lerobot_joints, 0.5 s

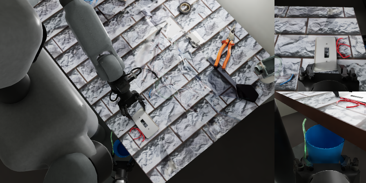R joints 64 -75 -138 85 -8 33 -40, 85 -194 -118, 53 61 -58, 76 -65 0, 79. L joints 2 -64 85 -106 -53 31 -8, 221 -131 11, 1 -60 -80, -100 -1 0, 65. Camera 106 -268 1149, 15 18 -97, 78 -63 0
{"right_j1.pos": 63.7, "right_j2.pos": -75.1, "right_j3.pos": -138.3, "right_j4.pos": 84.6, "right_j5.pos": -8.4, "right_j6.pos": 33.1, "right_j7.pos": -40.1, "right_grip.pos": 88, "left_j1.pos": 2.2, "left_j2.pos": -64.4, "left_j3.pos": 85.5, "left_j4.pos": -106.3, "left_j5.pos": -52.5, "left_j6.pos": 31.4, "left_j7.pos": -8.0, "left_grip.pos": 73}

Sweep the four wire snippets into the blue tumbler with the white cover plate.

{"right_j1.pos": 63.4, "right_j2.pos": -75.4, "right_j3.pos": -138.7, "right_j4.pos": 85.0, "right_j5.pos": -8.8, "right_j6.pos": 33.1, "right_j7.pos": -39.7, "right_grip.pos": 43, "left_j1.pos": 2.8, "left_j2.pos": -64.4, "left_j3.pos": 85.5, "left_j4.pos": -107.2, "left_j5.pos": -53.1, "left_j6.pos": 32.3, "left_j7.pos": -9.7, "left_grip.pos": 27}
